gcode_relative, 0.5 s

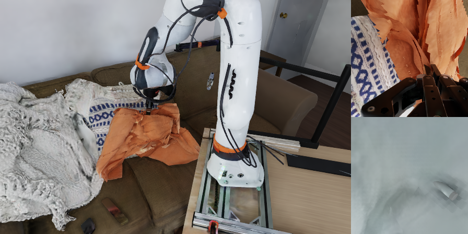R 218 403 367, 1 17 -98, -96 -29 -6, 5. Camera -672 38 1041, 78 20 -59, 24 -97 0

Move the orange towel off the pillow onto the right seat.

G91 G1 X79.7 Y-93.2 Z-49.2 A-3.0 B-3.3 C-10.0 S0.0
